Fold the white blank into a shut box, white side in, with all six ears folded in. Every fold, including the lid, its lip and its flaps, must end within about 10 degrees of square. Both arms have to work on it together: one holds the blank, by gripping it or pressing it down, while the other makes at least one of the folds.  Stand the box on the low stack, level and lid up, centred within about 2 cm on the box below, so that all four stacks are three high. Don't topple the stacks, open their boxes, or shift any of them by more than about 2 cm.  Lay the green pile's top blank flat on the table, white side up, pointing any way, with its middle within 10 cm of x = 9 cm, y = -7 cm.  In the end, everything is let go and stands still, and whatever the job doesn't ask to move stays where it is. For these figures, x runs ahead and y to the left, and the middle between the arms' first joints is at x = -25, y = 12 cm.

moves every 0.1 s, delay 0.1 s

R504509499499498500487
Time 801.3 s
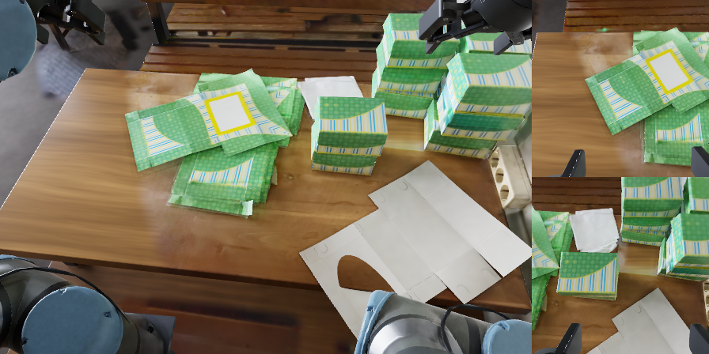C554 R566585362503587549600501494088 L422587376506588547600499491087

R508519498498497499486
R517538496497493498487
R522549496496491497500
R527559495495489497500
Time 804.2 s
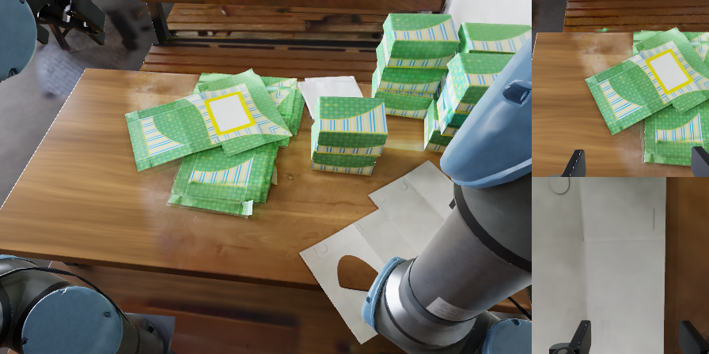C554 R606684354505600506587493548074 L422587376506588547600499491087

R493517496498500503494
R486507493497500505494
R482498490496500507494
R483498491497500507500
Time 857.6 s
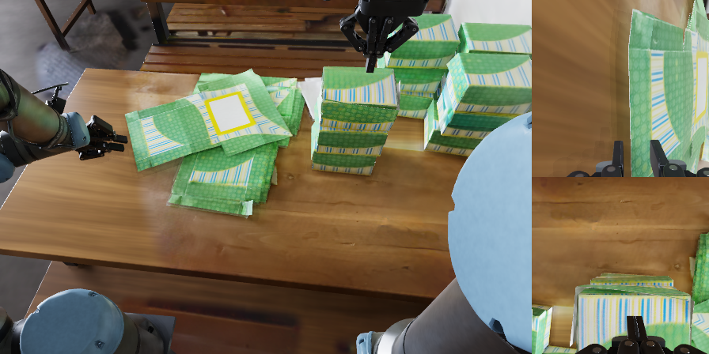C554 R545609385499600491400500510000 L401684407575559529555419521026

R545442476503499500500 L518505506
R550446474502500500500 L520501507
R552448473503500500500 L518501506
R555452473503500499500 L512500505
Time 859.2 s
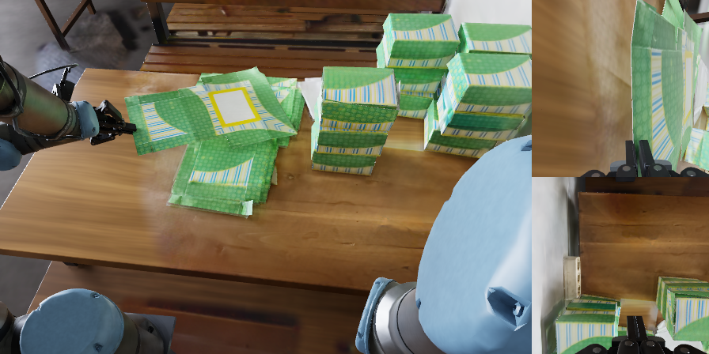C554 R588567363500600499400500508000 L409673410576559529555419522007

hold
hold
L504474502
L509449504
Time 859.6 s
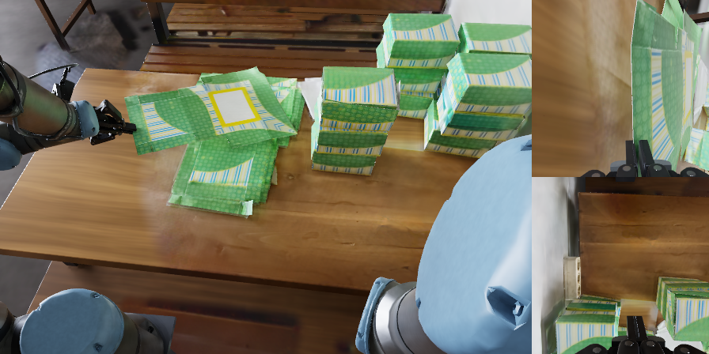C554 R588567363500600499400500508000 L409673410576559529555419522006

L516429507
L519430508
L524430510
L528430511
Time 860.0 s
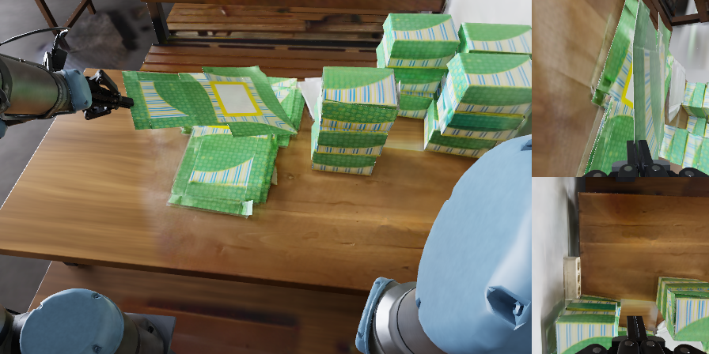C554 R588567363500600499400500508000 L415650412576559529555419522004

L532430512
L533429512
L524426504504506508497
L515422496507512516498
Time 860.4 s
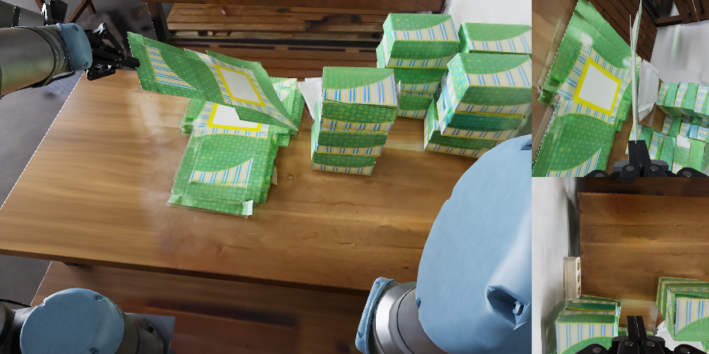C554 R588567363500600499400500508000 L426625417575560528556420521002

L506447493506511515498
L503476497502505507498
hold
hold
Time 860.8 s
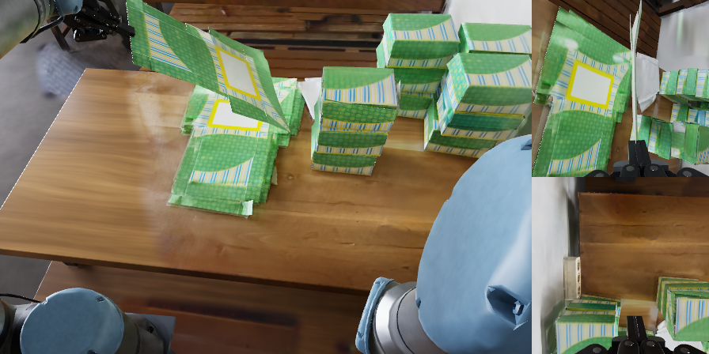C554 R588567363500600499400500508000 L428608415569568524568427511002

hold
hold
L505475490505511510498
L510449480509522520498
L516432467514533528498
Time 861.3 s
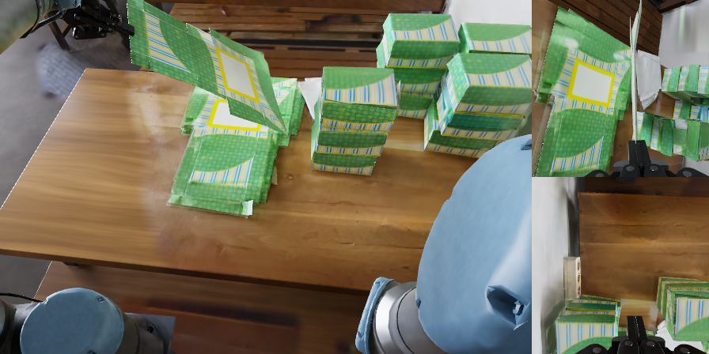C554 R588567363500600499400500508000 L429604413566572521573432504002

L517437463513536528498
L521446457513540528498
L523450455511542527498
L527458452510543525498
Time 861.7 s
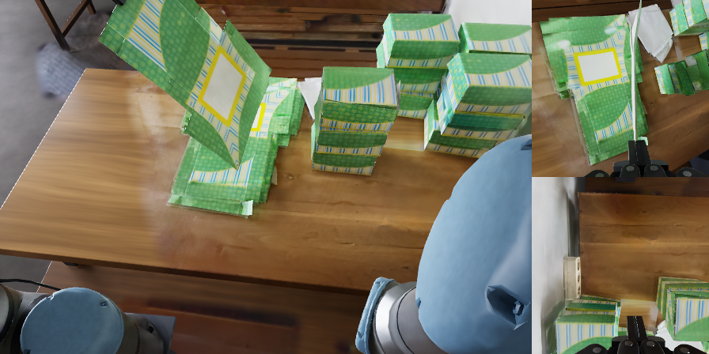C554 R588567363500600499400500508000 L436582400544589508583463458002

L528462452509544524498
L533470452508544520498
L536474452507543517498
L542482454505542512498
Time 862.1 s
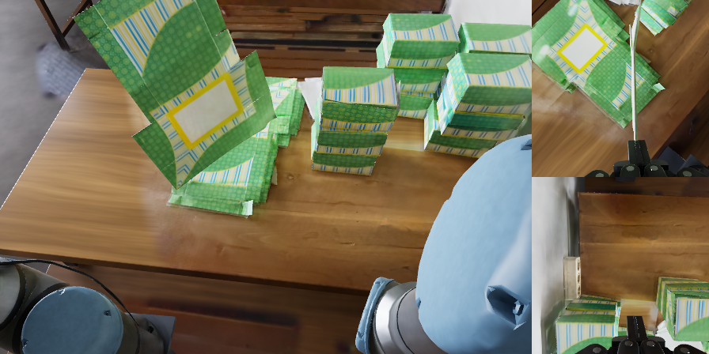C554 R588567363500600499400500508000 L446570383519598501553491416002

L546486455504541510498
L552493458504540505498
L555497460504539501498
L560504463504539496498
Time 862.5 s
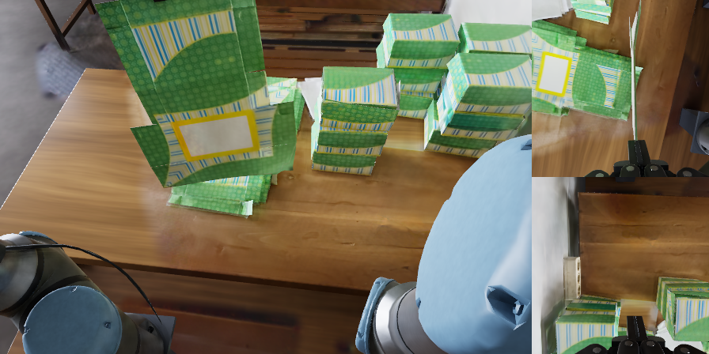C554 R588567363500600499400500508000 L464565368508600500505499400002

L563508465503539492498
L567515468504538487498
L568519470505537483498
L570527474507537479498
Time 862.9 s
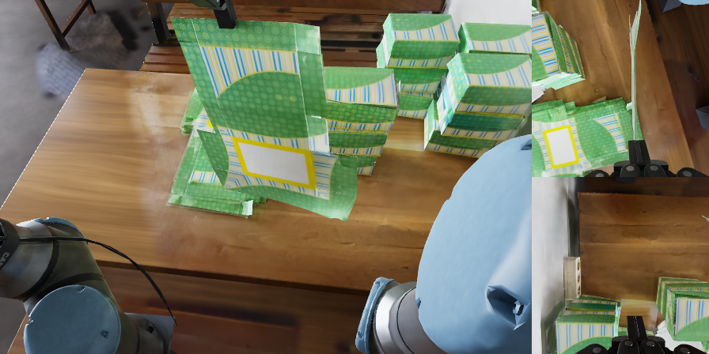C554 R588567363500600499400500508000 L487569356519598498458507410002

L571531476508537477498
L569539481510535474498
L567542485511533472498
L559550491514531471498
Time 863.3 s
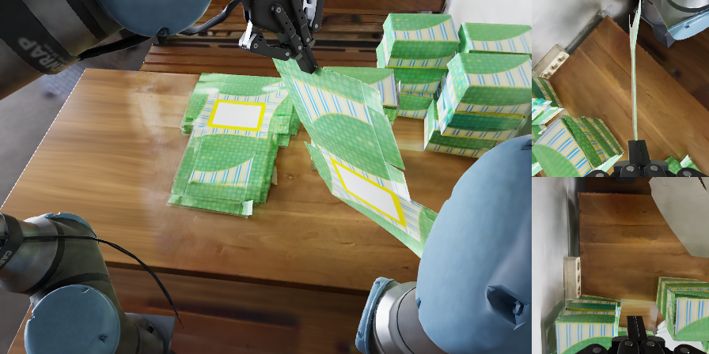C554 R588567363500600499400500508000 L513581348546589494428533439002

L555554494516529472498
L543563500519525475498
L536566504520522478498
L519572508523519485498
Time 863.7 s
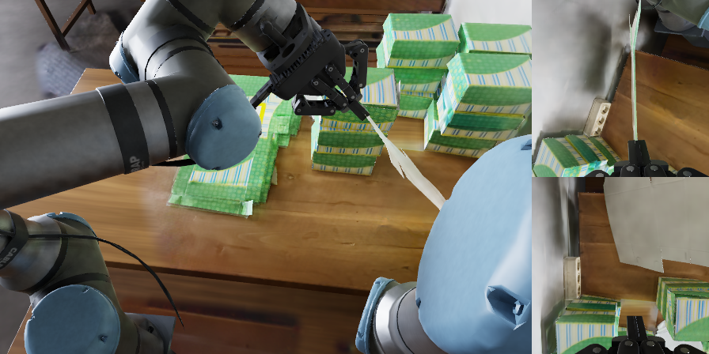C554 R588567363500600499400500508000 L533601346571570490430567476002

L508573509525516490498
L488572507517509496498
L475568505507503498498
L467566503
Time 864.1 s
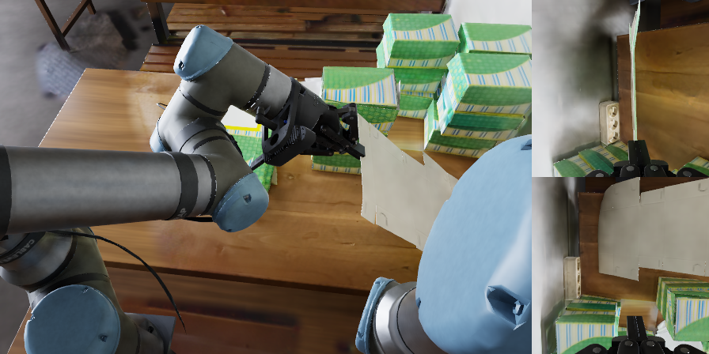C554 R588567363500600499400500508000 L534627349577563493437578506002

L467566503
L471567502
L474566502
L480567501
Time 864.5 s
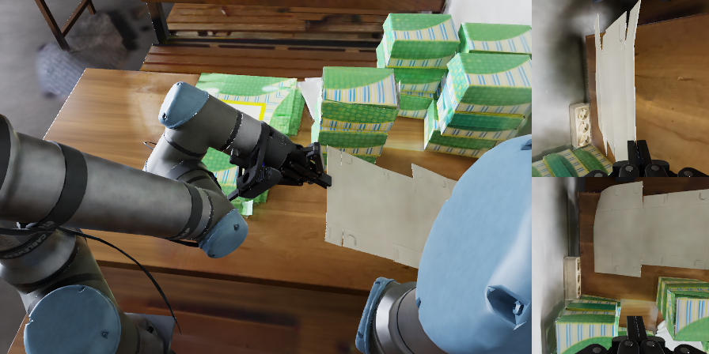C554 R588567363500600499400500508000 L523651350578563493438578506004

L483566502
L488560501
L491553501
L495540500
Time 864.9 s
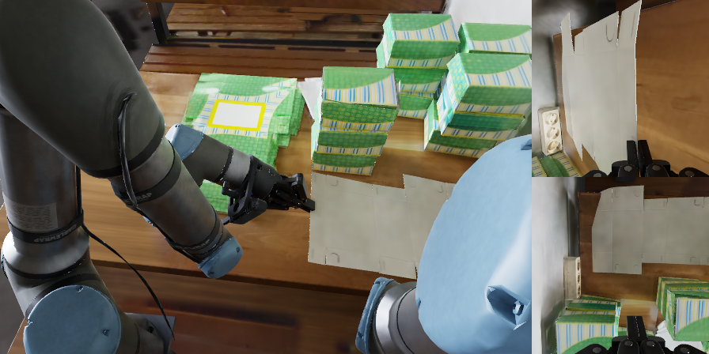C554 R588567363500600499400500508000 L518673351578563493437578506005

L497532500
L499519500
L499513500
L499505500
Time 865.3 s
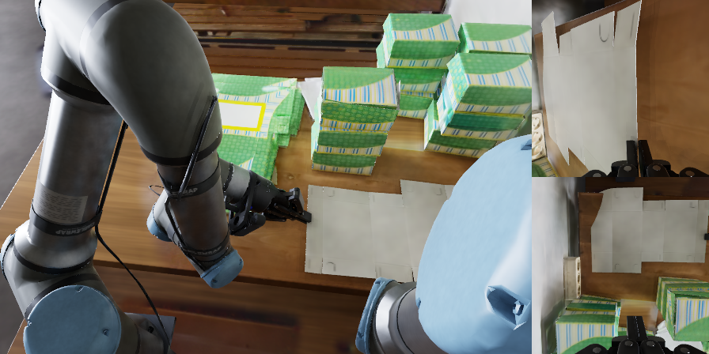C554 R588567363500600499400500508000 L517684350577563493437578506005

L499502500
hold
hold
L499500501500500500519
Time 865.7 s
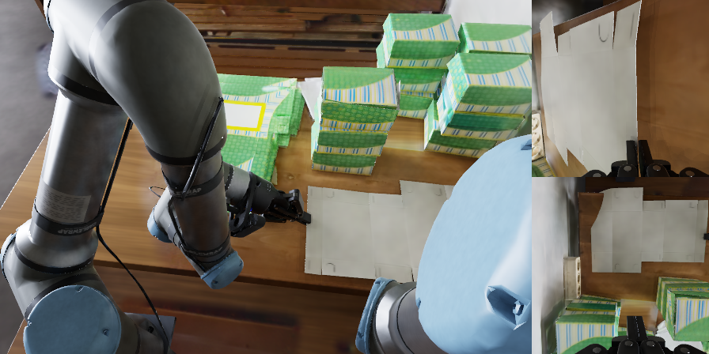C554 R588567363500600499400500508000 L517685350577563493437578505005

L499501501500500500519
L495501501500500500519
L492502501500500500512
L483499501
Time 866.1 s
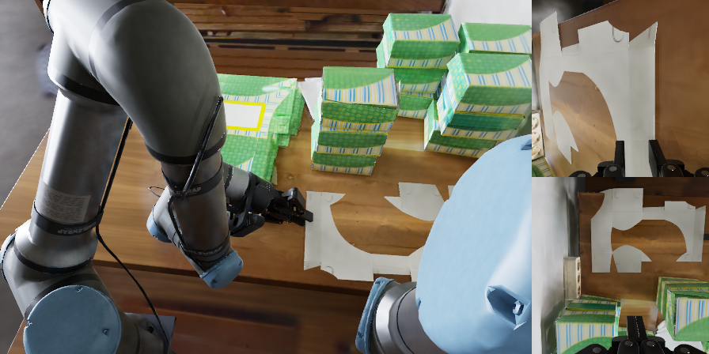C554 R588567363500600499400500508000 L516685351577563493437578505024

L477497502
L476483502500500503500
L481469502501500506500
L493446501502500510500
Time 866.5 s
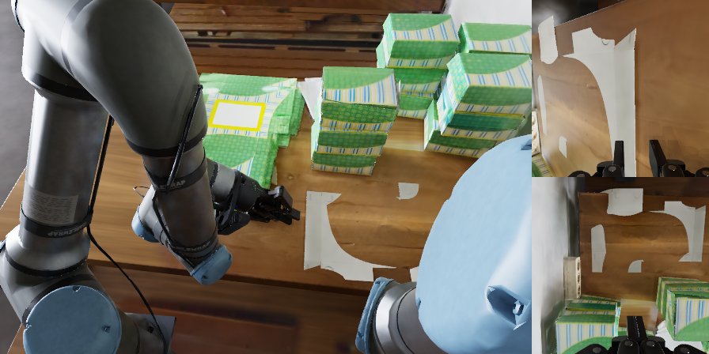C554 R588567363500600499400500508000 L508682351576565493435576505024

L502433500502500512500
L511425499502500513500
L513428499501500513500
L512446499501500510500
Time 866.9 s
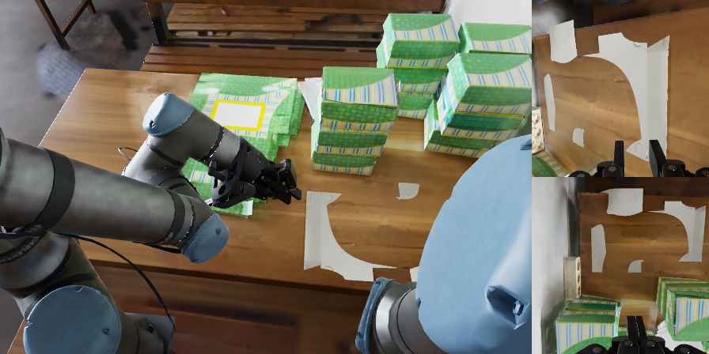C554 R588567363500600499400500508000 L509660351565576494424565506024

L510461499501500507500
L505483499501500503500
L503491500
hold
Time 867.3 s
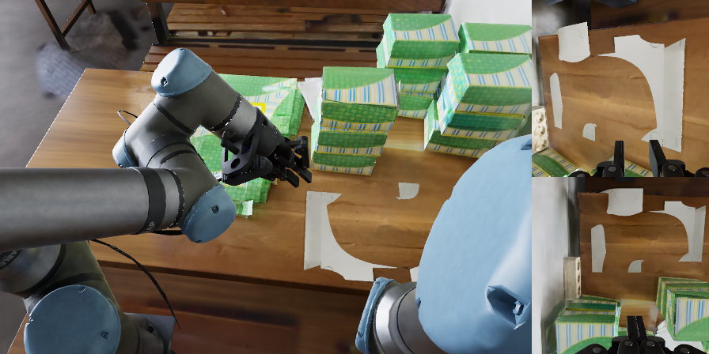C554 R588567363500600499400500508000 L512647351558581495419559507024

hold
hold
hold
hold
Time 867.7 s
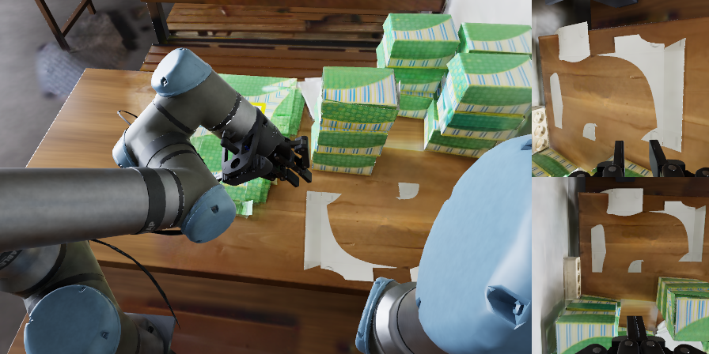C554 R588567363500600499400500508000 L512647351559581495419559507024

hold
hold
hold
hold
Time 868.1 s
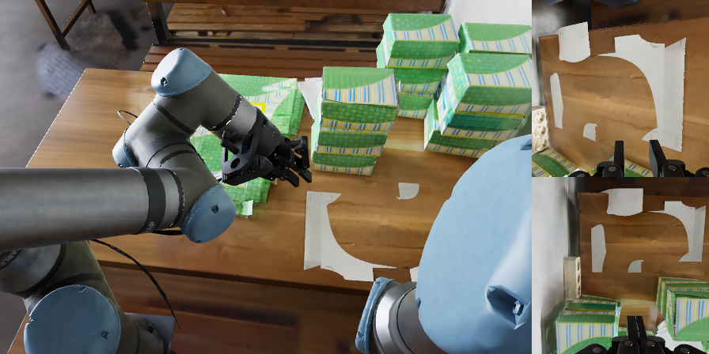C554 R588567363500600499400500508000 L512647351559581495419559507024

hold
hold
hold
hold
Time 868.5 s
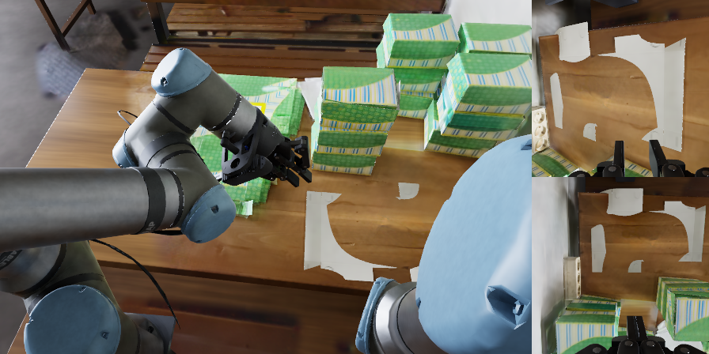C554 R588567363500600499400500508000 L512647351559581495419559507024

done
